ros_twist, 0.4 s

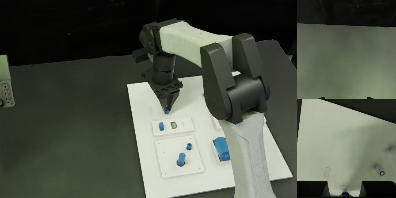R 379 -151 37, 3 1 -100, 25 -97 -1, 11. L 332 253 215, 70 1 -72, 1 -100 0, 73. Camera -107 12 714, 61 -14 -78, -20 -98 2

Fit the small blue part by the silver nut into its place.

right_twist: {linear: {x: 0.007, y: 0.001, z: -0.007}, angular: {x: 0.10, y: -0.43, z: 0.00}}
right_gripper: {position: 0.000}
left_twist: {linear: {x: 0.000, y: 0.000, z: 0.000}, angular: {x: 0.00, y: 0.00, z: 0.00}}
left_gripper: {position: 0.073}
